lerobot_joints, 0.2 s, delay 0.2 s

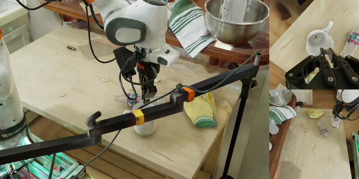R joints -32 -6 -13 -142 0 135 -6, 326 -317 136, -2 3 -100, 63 77 2, 17. Camera -375 -796 811, 64 48 -60, 60 -80 0
{"j1.pos": -32.0, "j2.pos": -5.7, "j3.pos": -12.6, "j4.pos": -141.8, "j5.pos": -0.5, "j6.pos": 134.7, "j7.pos": -5.6, "grip.pos": 19}

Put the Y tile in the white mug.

{"j1.pos": -32.8, "j2.pos": -7.5, "j3.pos": -13.4, "j4.pos": -144.7, "j5.pos": -2.0, "j6.pos": 137.7, "j7.pos": -7.1, "grip.pos": 0}
